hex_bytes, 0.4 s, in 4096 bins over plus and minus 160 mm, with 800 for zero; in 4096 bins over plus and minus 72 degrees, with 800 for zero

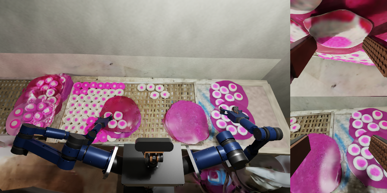R 540 998 503, -2 65 76, 100 7 -3, 75. L -327 1313 592, 11 67 74, -99 16 -1, 64. Camera 1352, 0 86 51, 100 0 0

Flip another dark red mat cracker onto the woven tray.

80080080080080080000E7437D977980D7FB57A686
